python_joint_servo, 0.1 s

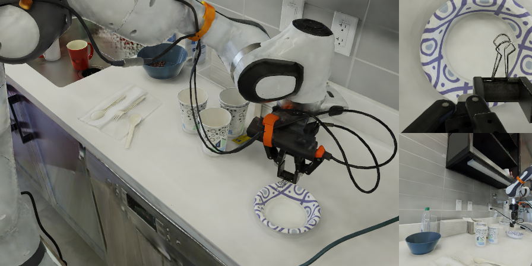R joints -20 9 -11 -115 2 126 -43, 502 -306 128, 0 -2 -100, -20 98 -2, 34. Camera -94 -645 782, 54 56 -63, 72 -70 -1
arm.servo_j([-0.357, 0.166, -0.194, -2.009, 0.040, 2.192, -0.756])
arm.gripper.move(0.034)

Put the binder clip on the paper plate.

arm.servo_j([-0.374, 0.311, -0.180, -1.982, 0.098, 2.301, -0.829])
arm.gripper.move(0.000)
